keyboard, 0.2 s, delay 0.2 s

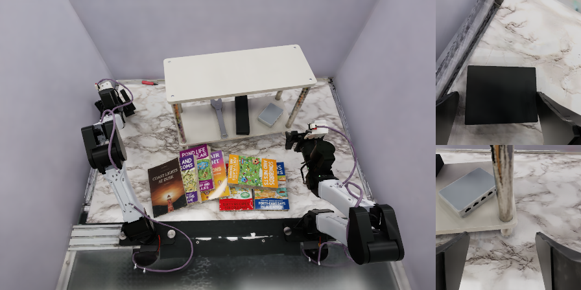R 321 799 500, -9 12 99, 100 0 9, 78. L -455 899 702, -33 50 80, 88 -15 46, 86. Camera 945, 0 87 49, 100 0 0

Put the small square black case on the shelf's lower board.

R> x1
